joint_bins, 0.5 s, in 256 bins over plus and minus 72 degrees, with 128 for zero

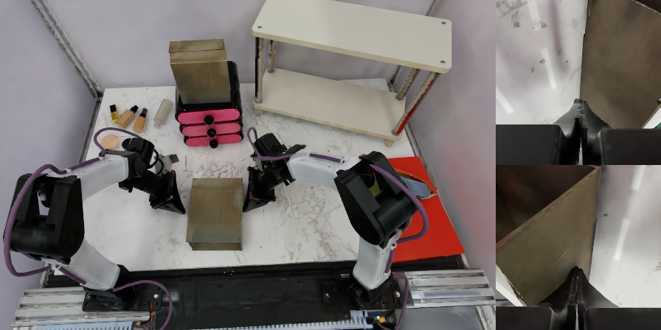R joints 35 108 64 -28 -29 40, 236 -11 46, -5 57 -82, -1 -82 -57, 0. L joints -7 96 51 -41 34 -11, 230 175 45, -2 -57 -82, 4 -82 57, 0. Camera -101 -35 858, 51 2 -86, 0 -100 -2

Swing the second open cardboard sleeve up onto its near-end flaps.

129 127 127 130 128 131 0 122 129 129 130 128 123 0
